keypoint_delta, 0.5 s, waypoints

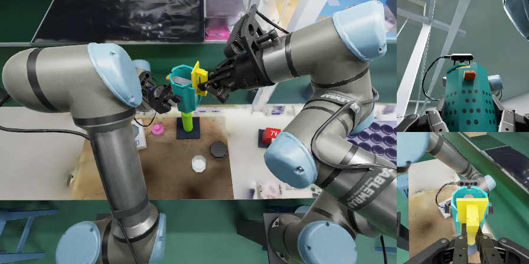R 13 378 306, -70 66 27, 36 -1 93, 15. L -43 422 328, 63 -71 -30, -40 3 -91, 70. Camera 749, -1 91 41, 100 1 0

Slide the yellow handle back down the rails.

R500544500506500515495500487 L500500500516498537483501463
